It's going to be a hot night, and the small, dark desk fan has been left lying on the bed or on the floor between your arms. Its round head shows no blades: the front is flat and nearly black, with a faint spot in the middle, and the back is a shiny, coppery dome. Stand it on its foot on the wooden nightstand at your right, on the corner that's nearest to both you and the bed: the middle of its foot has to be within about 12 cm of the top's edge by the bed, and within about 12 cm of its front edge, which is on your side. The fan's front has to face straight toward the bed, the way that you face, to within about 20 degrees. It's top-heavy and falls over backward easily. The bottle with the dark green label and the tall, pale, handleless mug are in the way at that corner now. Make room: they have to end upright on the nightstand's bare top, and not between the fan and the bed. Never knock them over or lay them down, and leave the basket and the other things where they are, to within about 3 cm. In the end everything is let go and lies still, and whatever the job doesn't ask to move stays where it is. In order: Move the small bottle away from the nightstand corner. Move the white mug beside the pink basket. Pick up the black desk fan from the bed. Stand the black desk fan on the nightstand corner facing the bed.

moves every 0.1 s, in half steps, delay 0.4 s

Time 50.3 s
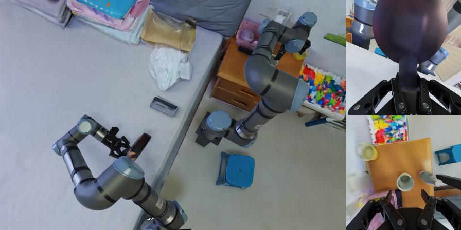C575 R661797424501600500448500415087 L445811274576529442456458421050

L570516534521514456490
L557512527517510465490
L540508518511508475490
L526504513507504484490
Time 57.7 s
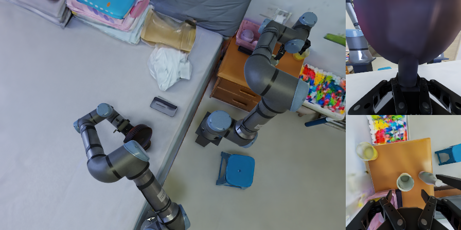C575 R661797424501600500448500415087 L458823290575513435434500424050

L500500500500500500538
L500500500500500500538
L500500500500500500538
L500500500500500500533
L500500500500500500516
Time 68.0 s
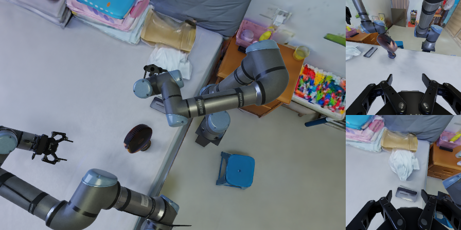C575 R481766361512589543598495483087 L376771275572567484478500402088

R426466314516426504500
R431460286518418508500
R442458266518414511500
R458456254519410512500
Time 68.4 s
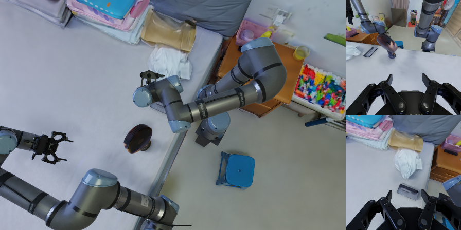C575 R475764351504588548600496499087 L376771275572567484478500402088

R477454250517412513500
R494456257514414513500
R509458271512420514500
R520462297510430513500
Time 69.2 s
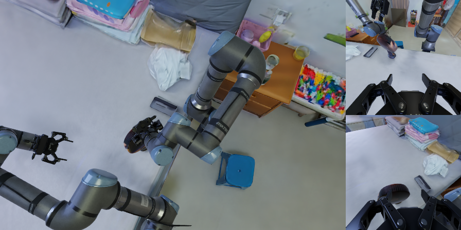C575 R466755296462579548577499563087 L376771275572567484478500402088

R505494476501492502500
R502496487
R501498495
R501498497
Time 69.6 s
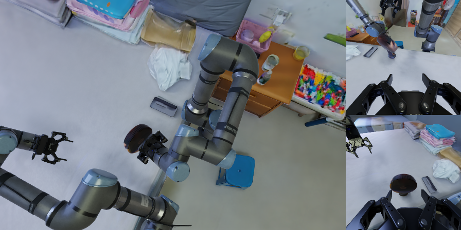C575 R468752283452577542566500575087 L376771275572567484478500402088

hold
hold
hold
hold
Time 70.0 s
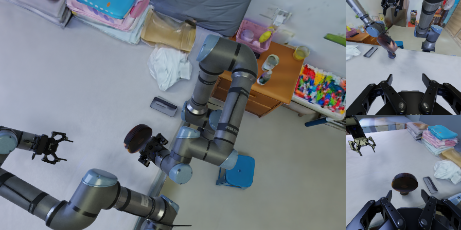C575 R469752281451576542564500577087 L376771275572567484478500402088

hold
R495520491501502502500
R489576472511504507500
R479654452522508518500
R480736445535508529500
R484708456529506527500
R492746477534504536500
R501760509536500542500
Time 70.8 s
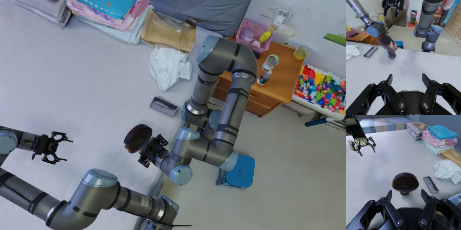C575 R468757279450574544565499576087 L376771275572567484478500402088

R503708517529498534500
R509704543531494538500
R510674559527490535500
R509640560522490531500
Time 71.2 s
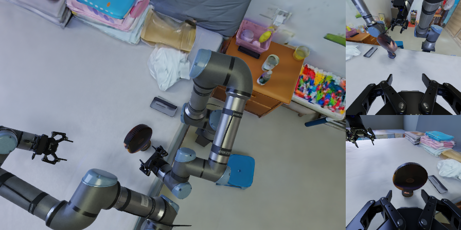C575 R466785274442560555568498573087 L376771275572567484478500402088

R506596547515492522500
R504556532508494514500
R502530520504496507500
R501514511
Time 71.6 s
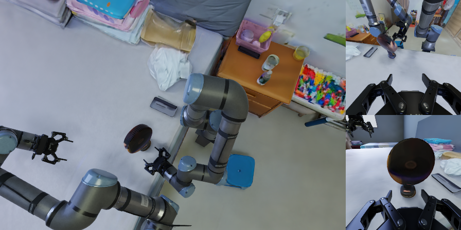C575 R467809278433544560566499575087 L376771275572567484478500402088

R501508506
R500504504
hold
hold
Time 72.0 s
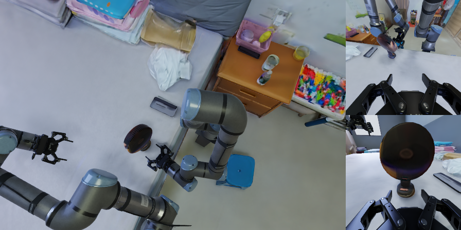C575 R467816282429538560565500576087 L376771275572567484478500402088

hold
hold
hold
R490500506503502505500
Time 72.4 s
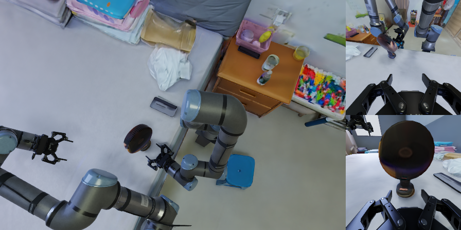C575 R467816282429537560564500577087 L376771275572567484478500402088

R462506526512504516500
R430516551523506528500
R407530574531506538500
R398542584534504538500
R412544576529500530500
R439536554521498520500
R463524535511498512500
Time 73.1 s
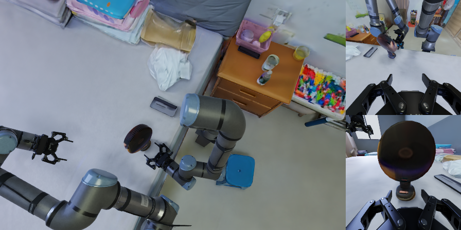C575 R462817286427528563566501575087 L376771275572567484478500402088

R480514518506500506500
R492506509
R496504505
hold
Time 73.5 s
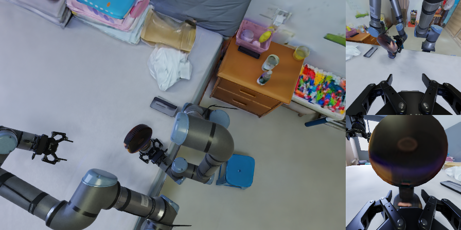C575 R452822295425512565566500575087 L376771275572567484478500402088

hold
hold
hold
hold
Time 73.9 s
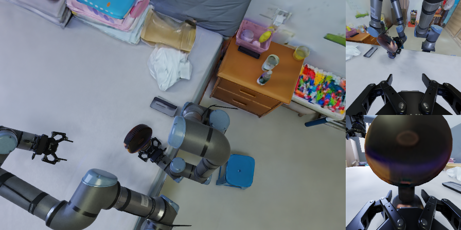C575 R451823296425510566566500575087 L376771275572567484478500402088

hold
R502498499500500500460
R502498499500500500460
R499498498500498500460
R499498498
R499498498500498500460
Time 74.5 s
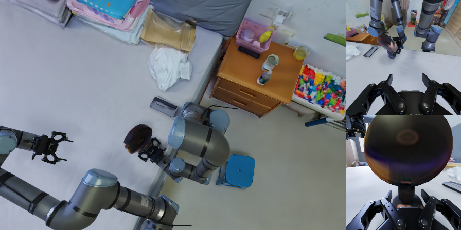C575 R451823296425510566566500575087 L376771275572567484478500402088

R500498500500500500460
R500500500500500500460
R500500500500500500460
R500500500500500500460
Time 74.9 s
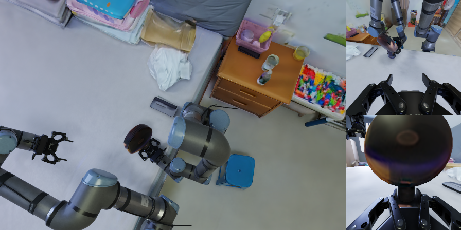C575 R451823296425510565566500575050 L376771275572567484478500402088

R500456500
R500410500
R500368500
R500340500
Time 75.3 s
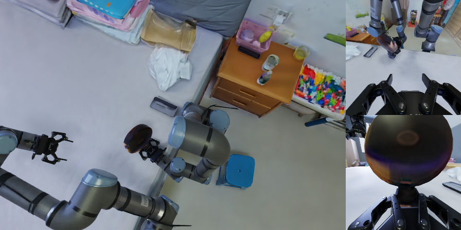C575 R451822296425510565566500575050 L376771275572567484478500402088

R500370500
R501408502
R501448502
R500474500
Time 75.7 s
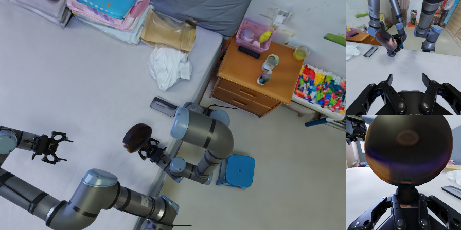C575 R451812296425510565566500575050 L376771275572567484478500402088

R500488500
R500494500
hold
hold
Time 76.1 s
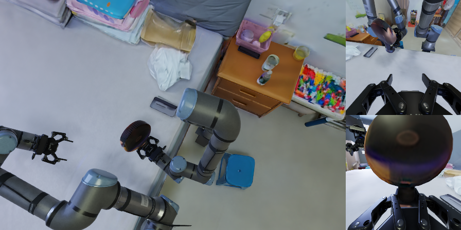C575 R451801296425510565566500575050 L376771275572567484478500402088

hold
hold
hold
R499502505500502500490
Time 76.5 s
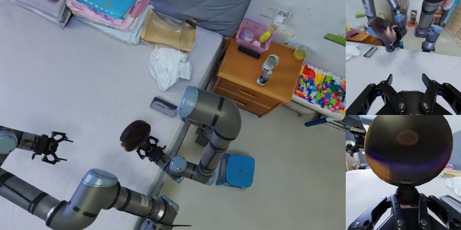C575 R451800296425510565566500575050 L376771275572567484478500402088

R497500523500508500490
R492498551500516500490
R491494586500528500490
R491488625499540498490
R496484661499552498490
R505480698499564498490
R517474727499574498490
R537470753499584498490
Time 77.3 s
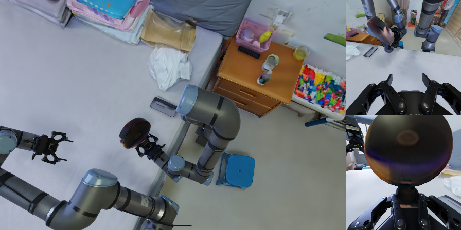C575 R450799302430510571571500570050 L376771275572567484478500402088

R536474700500566500490
R556472715500572500490
R579468727500578500490
R610462753499590498490
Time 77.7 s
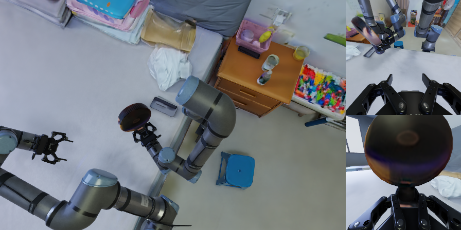C575 R450797327452511587587500548050 L376771275572567484478500402088

R596470703499574498490
R623466711499580498490
R650462714500586500490
R626468668500568500490
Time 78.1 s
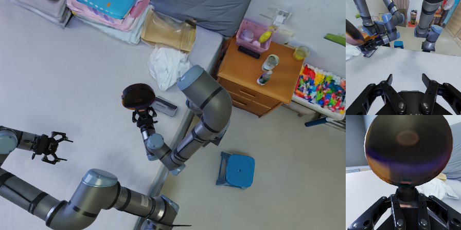C575 R457793353481511598598500519050 L376771275572567484478500402088

R657462677500578500490
R686458677500584500490
R655466637500568500490
R684460641500578500490
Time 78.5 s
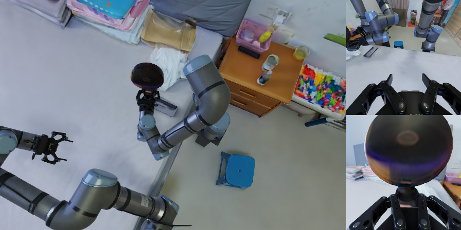C575 R472789379515512598599500485050 L376771275572567484478500402088

R709456632500582500490
R739452628500592500490
R695460596500574500490
R706458582500576500490
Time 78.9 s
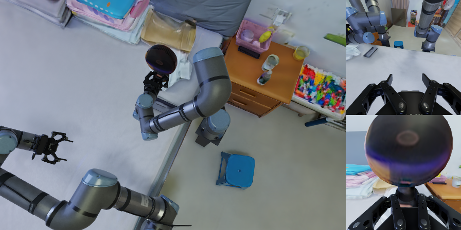C575 R491785398544512589590499456050 L376771275572567484478500402088

R711458566500576500490
R724454554500578500490
R728454540500580500490
R719454524500576500490
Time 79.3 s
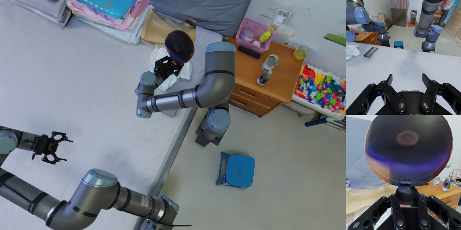C575 R516780413571512569570499428050 L376771275572567484478500402088

R698458511502568499490
R669464502502558499490
R636470496502546499490
R598478494500534500490
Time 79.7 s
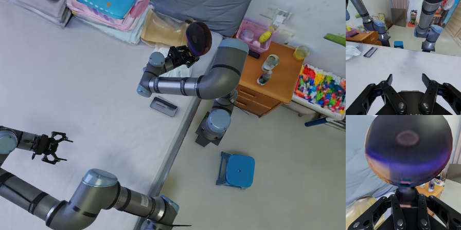C575 R542775419590512543543499410050 L376771275572567484478500402088

R563486494500522500490
R536492495500514500490
R519494496500506500490
R510496497
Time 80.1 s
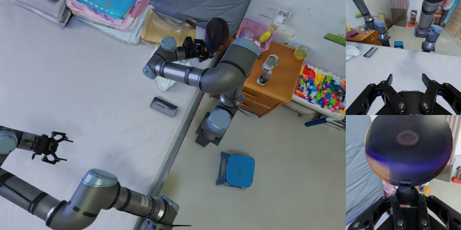C575 R562771420597511521521500402050 L376771275572567484478500402088

R506498499
R503498498
hold
hold
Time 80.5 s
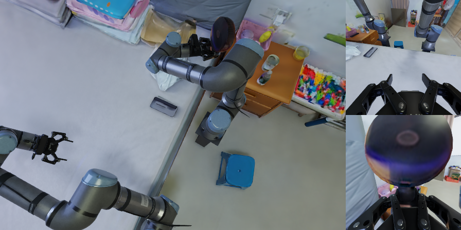C575 R566770419598511516516500401050 L376771275572567484478500402088

hold
hold
hold
R509510504500506500490
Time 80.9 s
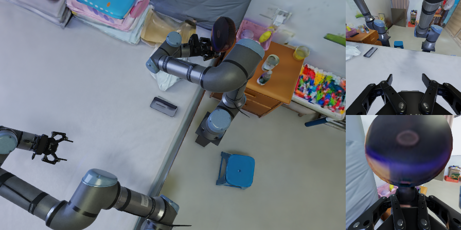C575 R566770419598511516516500401050 L376771275572567484478500402088

R539538512500518500490
R585578520499534498490
R637624523499552498490
R689664516499568498490
R660640510500556500490
R684656491500562500490
R690662474502562499490
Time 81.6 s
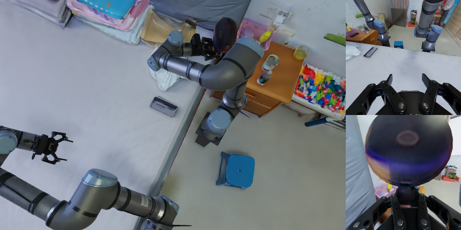C575 R573775421599511507507500400050 L376771275572567484478500402088

R652628475500550500490
R648626464500546500490
R616600466500536500490
R582572474500526500490
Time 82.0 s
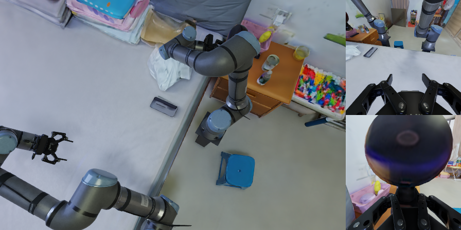C575 R594793422598511481481500402050 L376771275572567484478500402088

R552546482500516500490
R527526491500510500490
R514514497
R506508499
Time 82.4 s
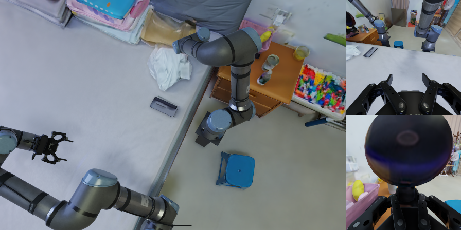C575 R611807418593511464464500407050 L376771275572567484478500402088

R503506501
hold
hold
hold
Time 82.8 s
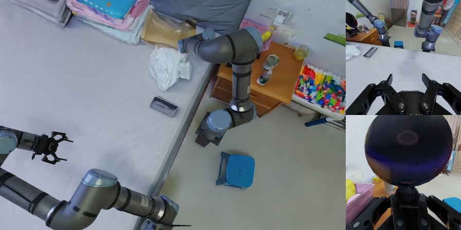C575 R615810416591511460460500408050 L376771275572567484478500402088

hold
hold
hold
R497500499
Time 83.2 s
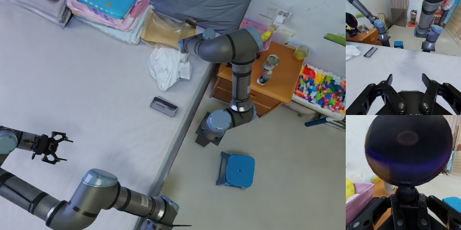C575 R615811416591511460460500409050 L376771275572567484478500402088

R499502498
R499504498
R500506500
R500508500
R500508500
R500508500
R502508499
R502508499
R502508499
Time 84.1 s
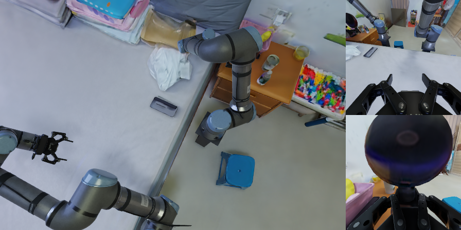C575 R615811417591511460460500408050 L376771275572567484478500402088

R502508499
R502508499
R502508499
R502508499
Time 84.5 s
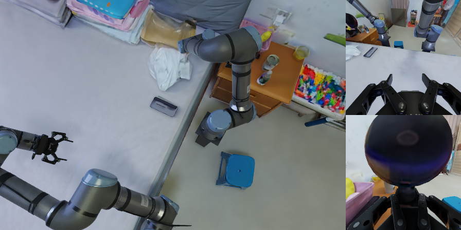C575 R614812417591511460460500408050 L376771275572567484478500402088

R502508499
R502510499
R502510499
R501510497
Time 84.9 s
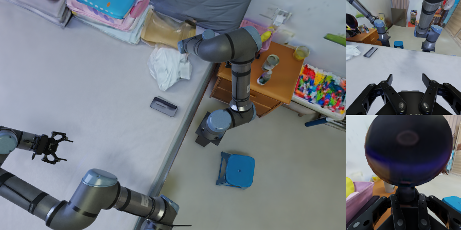C575 R614813417591511460460500408050 L376771275572567484478500402088

R502510499
R502508499
R502508499
R502508499
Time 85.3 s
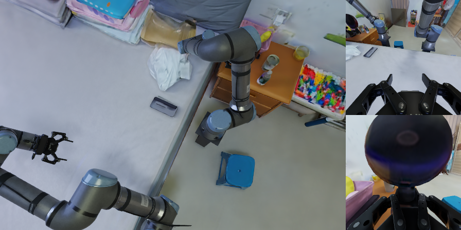C575 R614814417591511460460500408050 L376771275572567484478500402088

R502508499
R502510499
R502510499
R502510499
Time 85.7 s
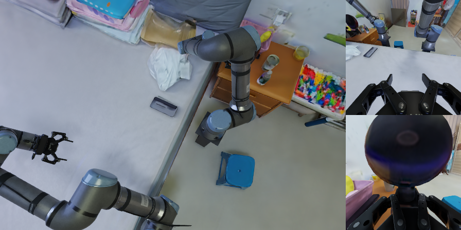C575 R614815417591511460460500408050 L376771275572567484478500402088

R502510499
R502508499
R502508499
R502508499
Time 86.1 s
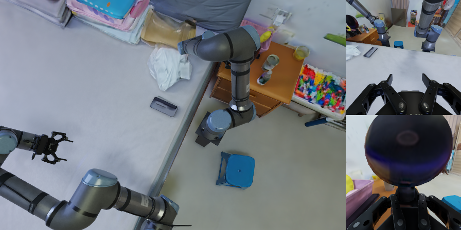C575 R614816417591511460460500408050 L376771275572567484478500402088

R502510499
R502510499
R502510499
R501508497
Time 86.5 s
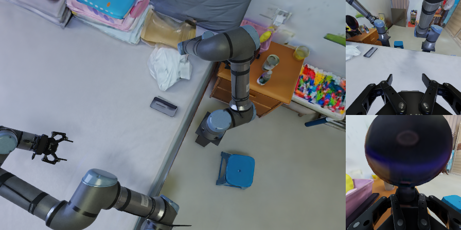C575 R614817417591511460460500408050 L376771275572567484478500402088

R501506497
R502506499
R502508499
R500508500
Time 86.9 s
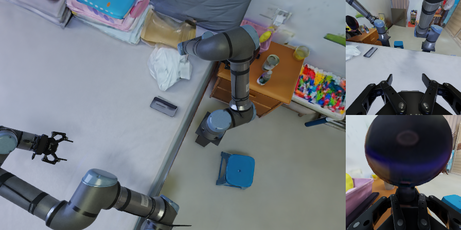C575 R614818417591511460460500408050 L376771275572567484478500402088

R500508500
R500508500
R500508500
R500508500
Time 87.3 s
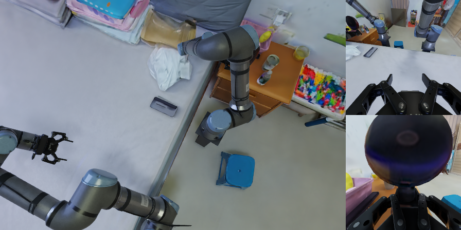C575 R615819417591511460460500408050 L376771275572567484478500402088

R500508500
R500508500
R502508499
R502508499
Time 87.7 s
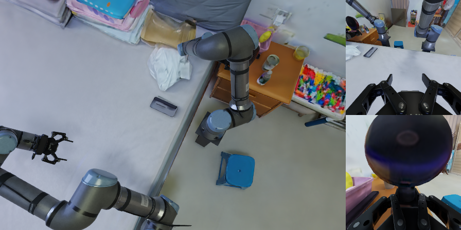C575 R615820417591511460460500408050 L376771275572567484478500402088

R502510499
R502510499
R500510500
R500508500
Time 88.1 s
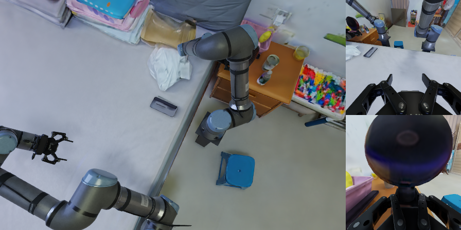C575 R614821417591511460460500408050 L376771275572567484478500402088

R500508500
R500508500
R500508500
R500508500
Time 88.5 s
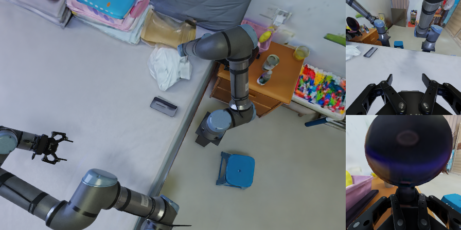C575 R615822417591511460460500408050 L376771275572567484478500402088

R500508500
R500508500
R500508500
R500508500
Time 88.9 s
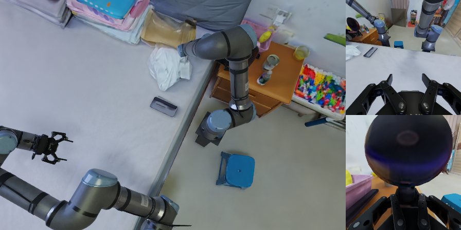C575 R615823417591511460460500408050 L376771275572567484478500402088

R500508500
R500508500
R500508500
R500508500
